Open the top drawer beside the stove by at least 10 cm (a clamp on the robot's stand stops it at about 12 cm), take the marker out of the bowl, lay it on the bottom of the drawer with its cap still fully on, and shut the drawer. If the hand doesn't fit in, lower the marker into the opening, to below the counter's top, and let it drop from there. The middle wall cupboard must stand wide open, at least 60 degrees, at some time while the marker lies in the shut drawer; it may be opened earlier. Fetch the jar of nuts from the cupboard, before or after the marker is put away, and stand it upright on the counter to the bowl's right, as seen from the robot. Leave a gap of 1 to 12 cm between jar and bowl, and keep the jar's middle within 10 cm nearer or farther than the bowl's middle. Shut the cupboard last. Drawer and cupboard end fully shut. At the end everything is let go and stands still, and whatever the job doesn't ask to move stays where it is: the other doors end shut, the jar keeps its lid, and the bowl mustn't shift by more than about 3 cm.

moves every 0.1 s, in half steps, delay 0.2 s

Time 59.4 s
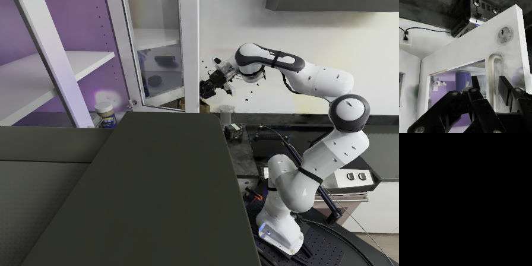C537 R493606456423555468539500408032e629586394

hold
R511492498
R524488494
R550482480498508499500
R574476467499514497500
R577480458499516496500
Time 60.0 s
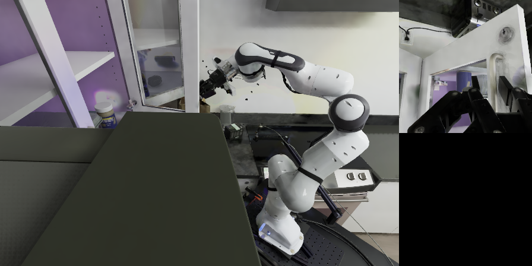C537 R494605457422555469538501407032e630586392

R585488442498520493500
R587496430498526493500
R588500423499530491500
R577502411499534491500
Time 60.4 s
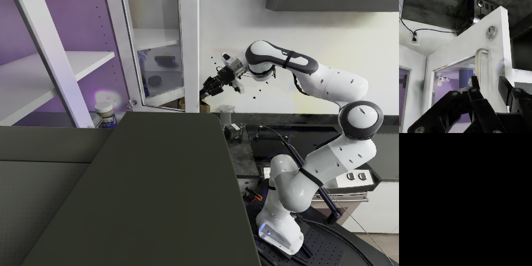C537 R504600454421556476530501405032e637589383

R563504402501536492500
R551506401501536492500
R523508402501536492500
R503510405501538492500
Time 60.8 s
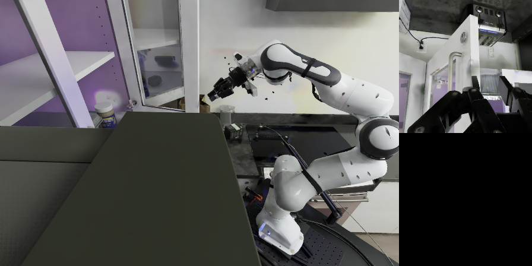C537 R514598441421559486517500402032e644595368

R491512420500534494500
R466514436500530494500
R447514453500528494500
R431512460500526494500
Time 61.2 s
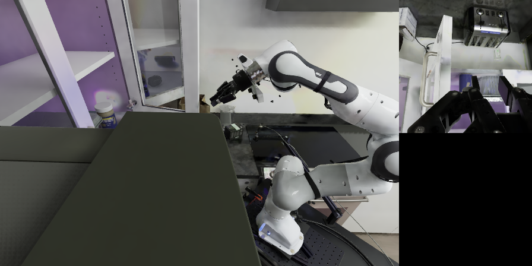C537 R513596428422562496505500400032e647600357

R419510466499524491500
R412508472499524491500
R406504477498524493500
R428502489498520495500
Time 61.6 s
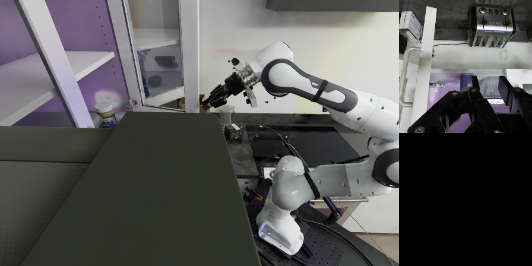C537 R502597420424565502497500400032e644598354

R428496489498520495500
R423492489498520495500
R411488482498522495500
R428492487498518495500
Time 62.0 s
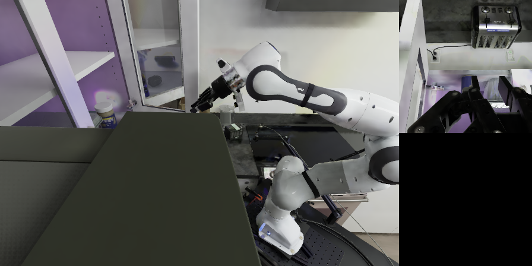C537 R492597417426567507491500400032e637592353

R421494495498516495540
R415496505499514497540
R406494508499512497540
R397496514499508497537
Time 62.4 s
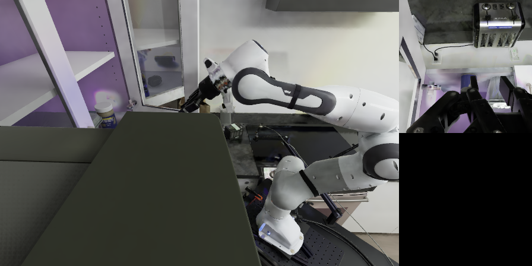C537 R481596413428569510486500401045e629587354

R392498522499506497527
R389498530499504497518
R416496527499504497509
R416496527499502497500
